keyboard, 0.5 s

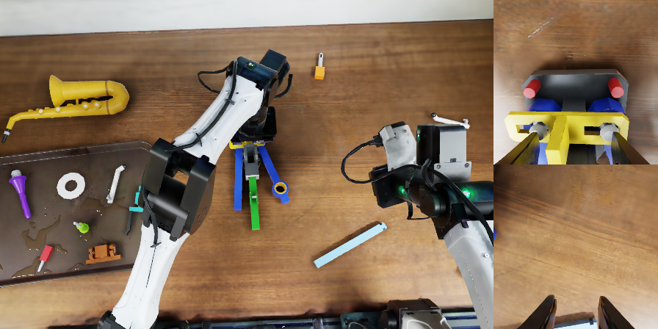R 249 717 255, -15 87 47, 95 0 30, 28. L 8 841 386, -3 100 0, 100 3 7, 46. Camera 890, 0 93 36, 100 0 0

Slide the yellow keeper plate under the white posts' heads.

L> a1 f8 s2
